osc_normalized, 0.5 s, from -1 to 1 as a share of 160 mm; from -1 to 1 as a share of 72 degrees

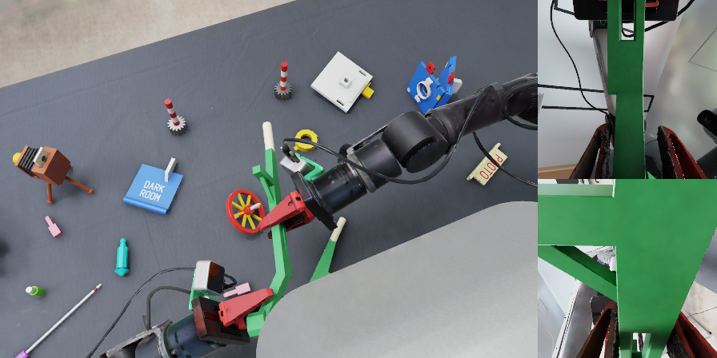R 308 10 256, -5 93 -36, -26 -36 -89, 24. L 220 54 272, 2 -93 37, 24 36 90, 30. Camera 169 79 783, 37 -16 -91, -40 -92 0

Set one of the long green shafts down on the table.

[0.000, 0.000, 0.000, 0.000, 0.000, 0.000, 1.00, -0.005, 0.240, -0.083, 0.003, 0.001, 0.002, 0.34]
